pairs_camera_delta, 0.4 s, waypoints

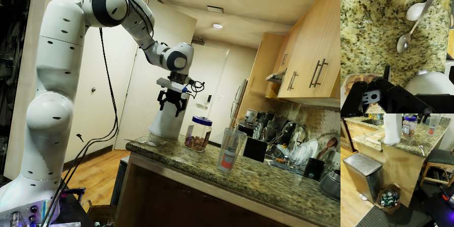R -8 1 1119, -24 91 33, -86 -36 37, 87. Camera 341, 26 -95 -15

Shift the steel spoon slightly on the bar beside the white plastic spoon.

position x=-40 y=+6 z=-26 rotation rx=-12.5 ry=+6.0 rz=+2.5 grip=+1
